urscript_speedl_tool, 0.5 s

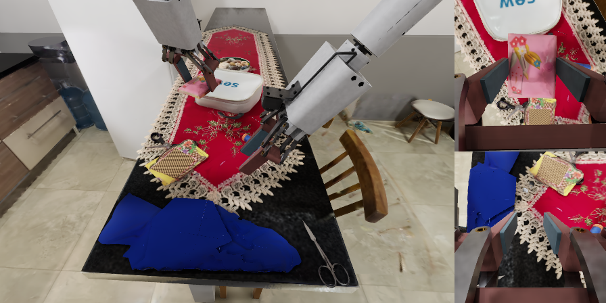R 36 251 258, -53 85 5, 9 0 100, 36. L -60 212 456, 22 91 36, 85 0 -52, 61. Base. Head 0 43. Camera 345, 0 68 74, 100 0 0

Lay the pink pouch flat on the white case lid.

speedl(in_tool([0.000, 0.000, 0.000, 0.00, 0.00, 0.00]), a=5) # right
rq_move(140) # right
speedl(in_tool([0.199, -0.035, 0.137, 0.05, 0.14, -0.02]), a=5) # left
rq_move(105) # left
set_base([0.000, 0.000, 0.000])
set_head([0.00, 0.00])
